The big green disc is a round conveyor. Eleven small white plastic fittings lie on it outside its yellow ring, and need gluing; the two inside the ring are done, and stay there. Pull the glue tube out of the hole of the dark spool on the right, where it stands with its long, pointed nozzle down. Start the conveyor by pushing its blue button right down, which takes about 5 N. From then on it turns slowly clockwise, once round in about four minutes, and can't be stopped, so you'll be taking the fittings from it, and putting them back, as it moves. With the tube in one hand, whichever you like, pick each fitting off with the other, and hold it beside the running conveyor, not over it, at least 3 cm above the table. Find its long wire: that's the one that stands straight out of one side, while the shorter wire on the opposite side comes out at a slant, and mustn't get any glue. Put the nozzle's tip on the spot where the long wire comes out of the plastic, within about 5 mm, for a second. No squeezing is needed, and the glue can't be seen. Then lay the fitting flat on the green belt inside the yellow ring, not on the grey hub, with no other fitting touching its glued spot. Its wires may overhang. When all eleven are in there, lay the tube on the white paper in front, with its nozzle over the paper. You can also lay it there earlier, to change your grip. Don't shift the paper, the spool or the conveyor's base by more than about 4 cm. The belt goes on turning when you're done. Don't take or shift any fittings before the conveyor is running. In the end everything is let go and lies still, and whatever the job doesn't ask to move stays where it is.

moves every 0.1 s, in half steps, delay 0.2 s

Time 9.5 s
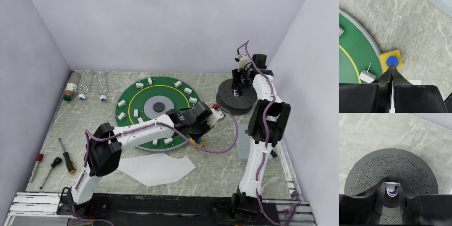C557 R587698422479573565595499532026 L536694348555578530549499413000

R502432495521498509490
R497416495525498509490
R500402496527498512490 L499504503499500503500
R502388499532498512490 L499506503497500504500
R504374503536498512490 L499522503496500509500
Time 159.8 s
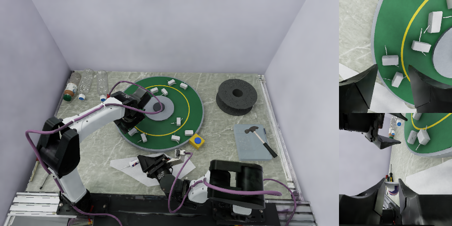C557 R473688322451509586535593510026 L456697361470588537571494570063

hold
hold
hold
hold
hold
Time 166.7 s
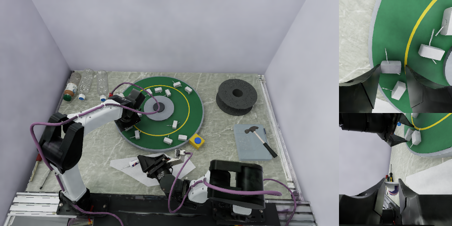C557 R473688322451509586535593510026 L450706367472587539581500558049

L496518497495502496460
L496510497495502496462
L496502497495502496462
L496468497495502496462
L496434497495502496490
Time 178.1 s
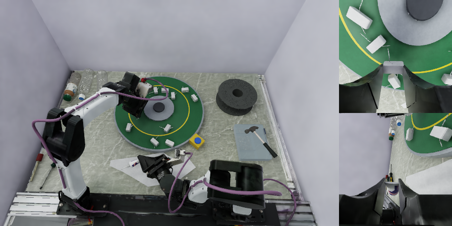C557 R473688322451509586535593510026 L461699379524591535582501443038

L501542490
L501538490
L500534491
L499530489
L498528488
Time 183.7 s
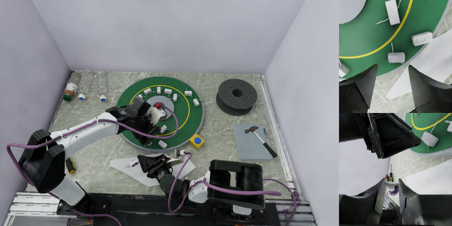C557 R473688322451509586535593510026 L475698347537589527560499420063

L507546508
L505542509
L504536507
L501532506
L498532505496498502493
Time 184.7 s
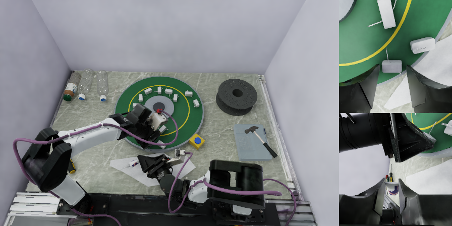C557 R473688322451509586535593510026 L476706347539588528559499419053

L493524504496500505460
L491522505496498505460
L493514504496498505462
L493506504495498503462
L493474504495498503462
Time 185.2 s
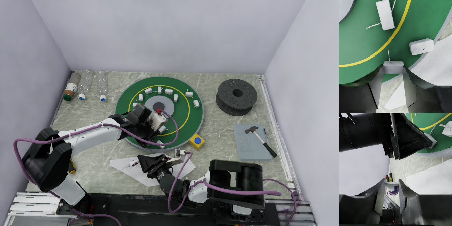C557 R473688322451509586535593510026 L476706347539588528558500419038

L493442504496498505490
L483420502496494505490
L474408503497492504490
L444436490496488505490
L419470481490486508490
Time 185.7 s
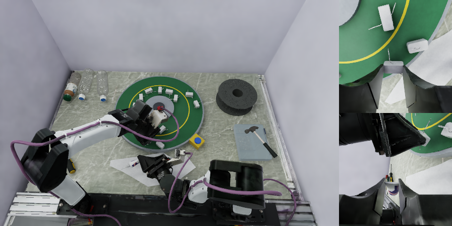C557 R473688322451509586535593510026 L476699347539588527558499419038

L402500472489484509490
L398518460488484511490
L407522451488486511490
L416514451489488509490
L423508451490488508490
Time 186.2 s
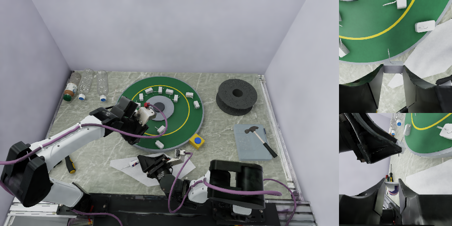C557 R473688322451509586535593510026 L465693345536589529564499423038

L425508447490486508490
L431510437489486509490
L436512433487486509490
L439512426487484509490
L442514424488482511490
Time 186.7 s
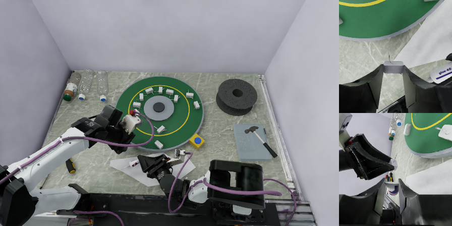C557 R473688322451509586535593510026 L451694334532590529568499427038

L446514418488478511490
L448514414487478514490
L457516410487478514490
L465516412485478515490
L470516432487480514490
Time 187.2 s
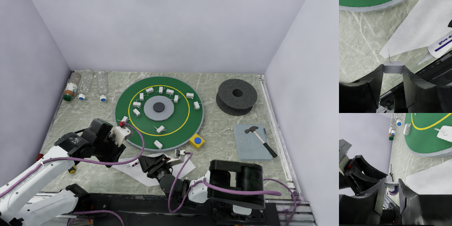C557 R473688322451509586535593510026 L444694320530591529573498431038

L485518451487478514490
L496520468490478515490
L503520476490480515490
L504518486492482514490
L504518498493482513490
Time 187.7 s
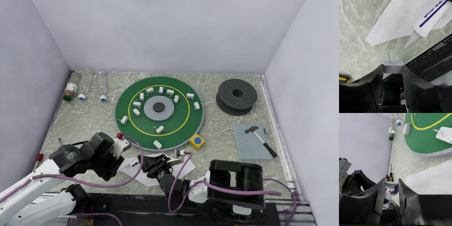C557 R473688322451509586535593510026 L444695309529592527575496433038

L504516503497484511490
L508512507499486510490
L510510510502488508490
L509508511502488508490
L508506514501490506490
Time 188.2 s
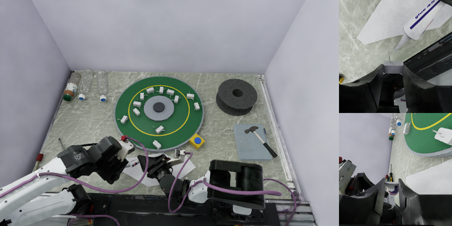C557 R473688322451509586535593510026 L447697306525594524577496436038

L508506514503490505490
L503504514501490506490
L502502512503490505490
L498502513501490506490
L498502513504492507490
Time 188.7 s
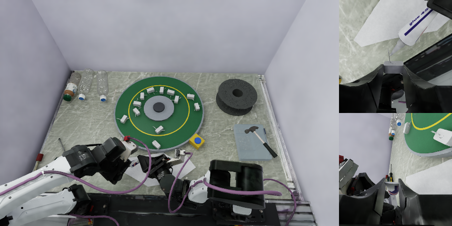C557 R473688322451509586535593510026 L449698306524594524577496437038

L495502512502492508490
L495502512502492508490
L497500511503494505490
L499496510504496503490
L502492508
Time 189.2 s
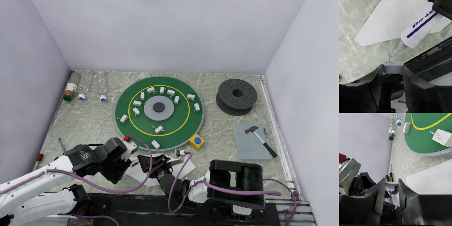C557 R473688322451509586535593510026 L449699307522595524579498439038

L503492505
L504494503
hold
hold
hold
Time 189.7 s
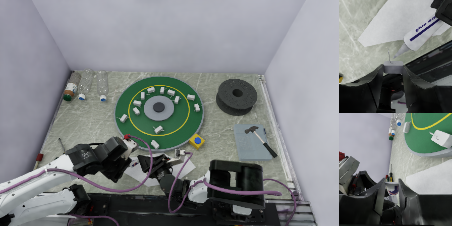C557 R473688322451509586535593510026 L449698308521594526580499440038

hold
L503500501
L505498502
L510494506
L513492507
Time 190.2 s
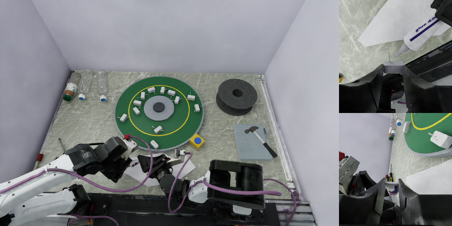C557 R473688322451509586535593510026 L449698308520594526580499440038

L516492507
L514492508
L513494507
L510496506
L506498503
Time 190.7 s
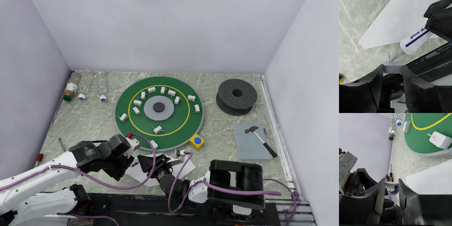C557 R473688322451509586535593510026 L451696309520594526580499440038

hold
hold
hold
L504498503
L505498504
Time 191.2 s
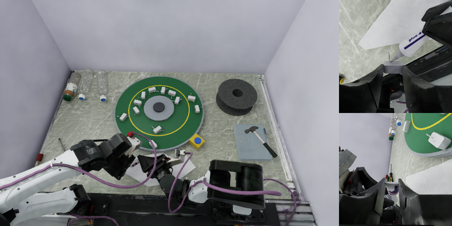C557 R473688322451509586535593510026 L452696310520595526580499440038

L504498503
hold
hold
hold
hold
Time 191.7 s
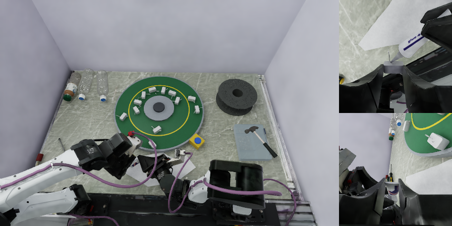C557 R473688322451509586535593510026 L452696310520594526580499440038

hold
hold
hold
hold
hold
hold
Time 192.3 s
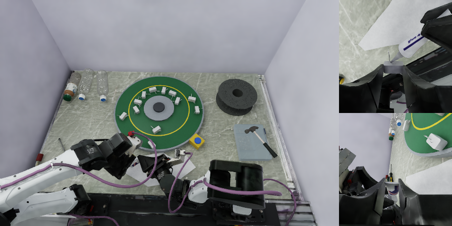C557 R473688322451509586535593510026 L452696310520594526580499440038

hold
hold
hold
hold
hold
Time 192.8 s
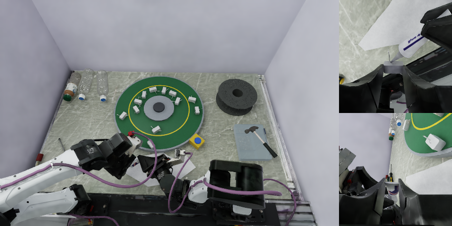C557 R473688322451509586535593510026 L452696310520594526580499440038

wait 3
L495500498
L489500497
L466502489
L445502478
L425506475498496501490
L411518471493494508490
L428526494487486514490
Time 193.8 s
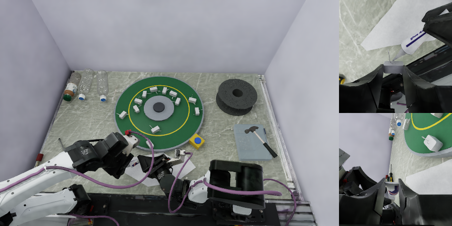C557 R473688322451509586535593510026 L450694311524592530581498441038

L448528517485480515490
L470526544484476513490
L485518561487474509490
L501504580496472505490
L510498588503472501490
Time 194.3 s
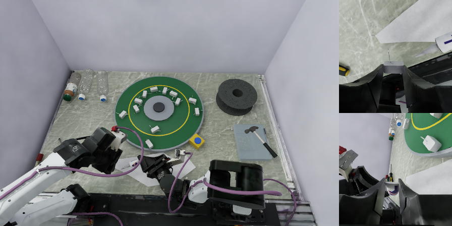C557 R473688322451509586535593510026 L440696315515594529589500454038

L512496592504470500490
L511500590504466500490
L508500589504462503490
L507500587504460503490
L507500587505460504490
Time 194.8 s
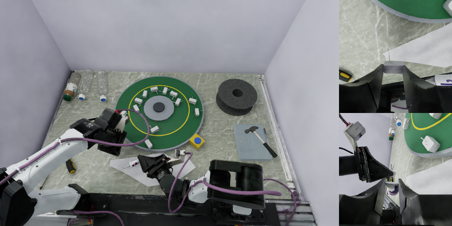C557 R473688322451509586535593510026 L444696332509595530595500470038

L505502588505458504490
L506502586505458504490
L507502583506456503490
L509502582506456503490
L508502580505456504490
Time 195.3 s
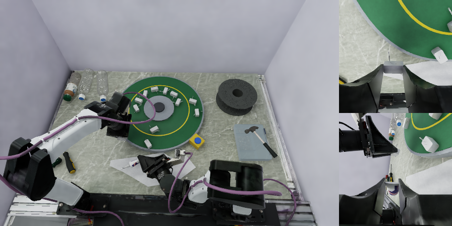C557 R473688322451509586535593510026 L449695349502594534600501491038

L510504581506456506490
L508504578504456507490
L506508570502456508490
L506508565502456508490
L507516558502456508490
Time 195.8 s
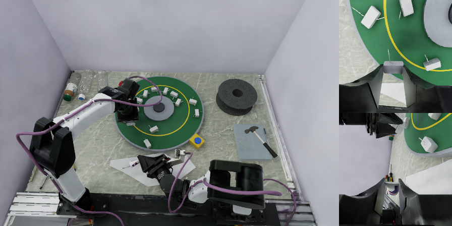C557 R473688322451509586535593510026 L455694366497592539599499512038

L507522553502458508490
L500536532500464509490
L493546516499468510490
L486548496497478511490
L486546492496486509490
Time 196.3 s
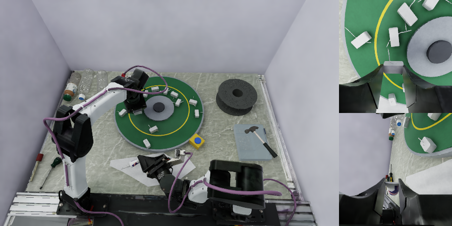C557 R473688322451509586535593510026 L461697383488590542593496536038

L486538492498492508490
L485536490498496508490
L483538486496496509490
L481538486494496510490
L481534486494498510490
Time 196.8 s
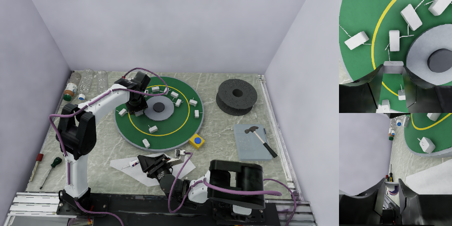C557 R473688322451509586535593510026 L461701384486590541591495542038

L481532486495498512490
L478530485493498513490
L478526485493498513490
L478526485492498511490
L478524485492498511490
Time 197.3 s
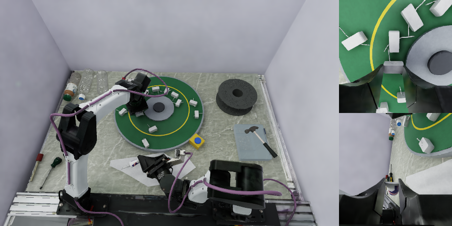C557 R473688322451509586535593510026 L461703385486590542590495542038

L479522487494498510490
L481522486494498510490
L484516488495498507516
L490508494496498505516
L492502498499500503516
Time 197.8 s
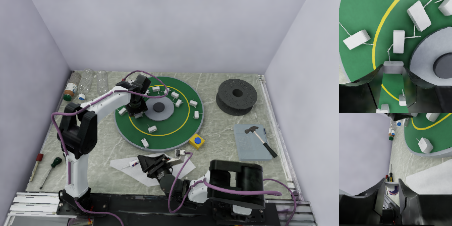C557 R473688322451509586535593510026 L460705383482590540590498543038

L496500497
L499492498
L499486498
L499460498
L500436500
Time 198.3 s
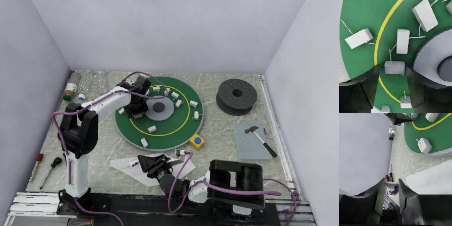C557 R473688322451509586535593510026 L459706383481590540590500543053

L502418504501498497500
L500410509
L483426514505488497500
L464444518505478497500
L440458533507470496510
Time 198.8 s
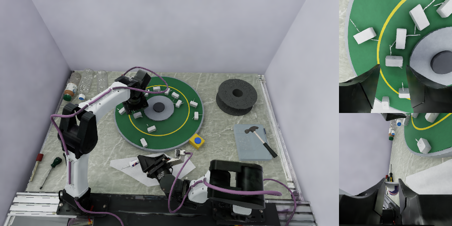C557 R473688322451509586535593510026 L459698384480590540590501543053

L427464545509466495510
L442472539509472495507
L451486536509476495500
L463494532507480496500
L466496533507480496500
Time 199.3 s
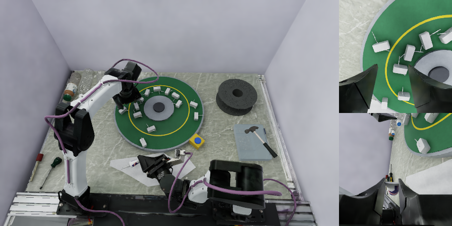C557 R473688322451509586535593510026 L449693390475589539582498557063

L468494534509482495500
L472494532511482496500
L480492529511484496500
L484496529511486496500
L485500527511486496500
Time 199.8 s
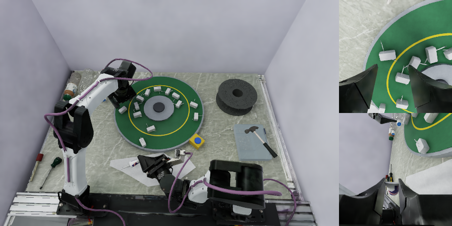C557 R473688322451509586535593510026 L443695393471588537576497565063

L486498524510488497500
L488502520510492497500
L493508516507494496500
L493508513505496497500
L492504511505496497500
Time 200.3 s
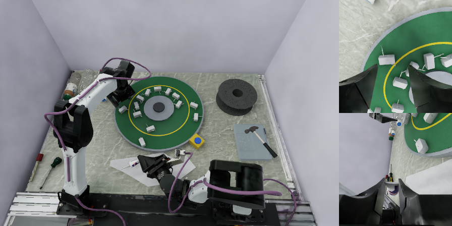C557 R473688322451509586535593510026 L442696395470587538573495568063

L493500513505496497500
L494500510505496497500
L494498510504496498500
L493498508
L493496508
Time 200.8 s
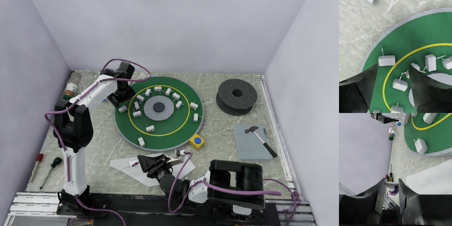C557 R473688322451509586535593510026 L442698395470587539572494569063

L495496507
L497496506
L501496506
L502496504
L502498504
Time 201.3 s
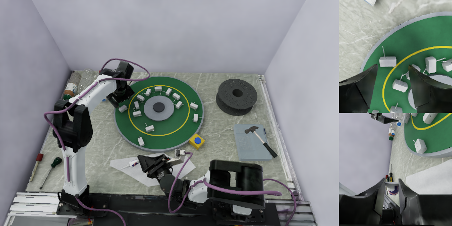C557 R473688322451509586535593510026 L441698396470587539571493570063

L502496504
L502496504
L502496504
L502496504
L501496502
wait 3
L500500500498502501500
L497502499496504500500
L493518499490508503500
L488536495482512505500
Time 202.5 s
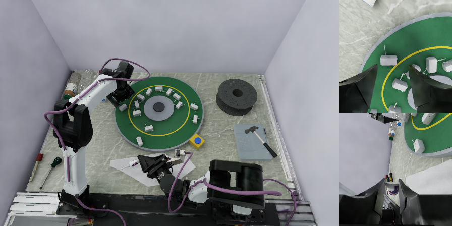C557 R473688322451509586535593510026 L441697396470587539571493570063

L488552491482514505500
L491558487482512505500
L498546485488510502500
L501540486491508500500
L502536487493506499500
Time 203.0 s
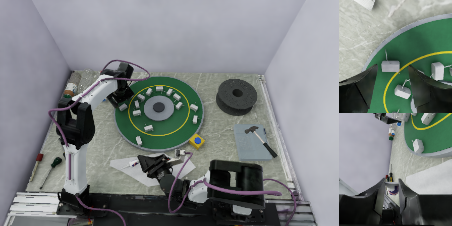C557 R473688322451509586535593510026 L439702398469588537573498568063

L503534489492506498500
L504532491492506498495
L503532489492504498495
L503530489492504498492
L502526487492504498495
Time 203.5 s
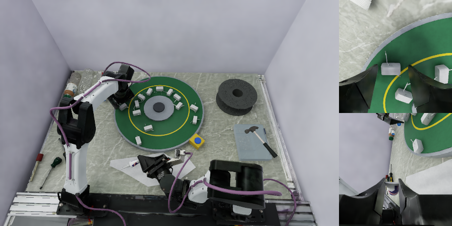C557 R473688322451509586535593510026 L439705398469588537574498567061

L500524488492504498492
L500522488492504498495
L500520488492504498491
L501520490492504498493
L503518489492504498460
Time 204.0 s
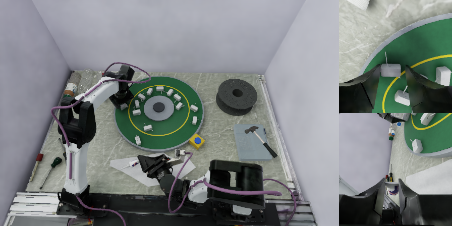C557 R473688322451509586535593510026 L439707399469588537574499567049

L504516491494504497460
L504506491494504497462
L504496491494504497462
L504458491494504497462
L504418491494506497490
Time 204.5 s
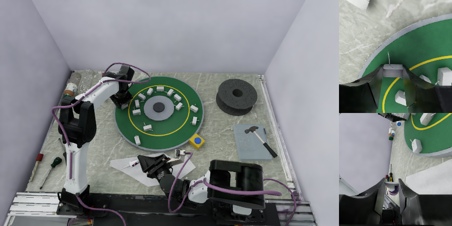C557 R473688322451509586535593510026 L439707399468588536574499567038

L504396477490512499490
L501394461486518499490
L499434423477528499490
L499460398474538498490
L502478383476542497490
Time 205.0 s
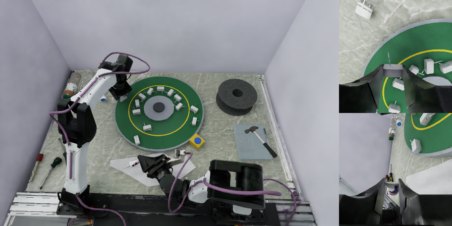C557 R473688322451509586535593510026 L440693401470587539576498565038

L505484381481546494490
L512488393489548492490
L518494404492550490490
L521498409494550489490
L526500410494552489490
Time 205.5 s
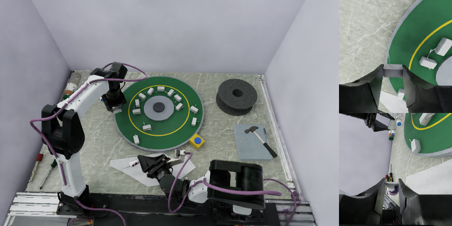C557 R473688322451509586535593510026 L436692380475592530587508548038

L527502408496552489490
L526504406496552489490
L525504404496552489490
L524504407496552489490
L525502404497552490490
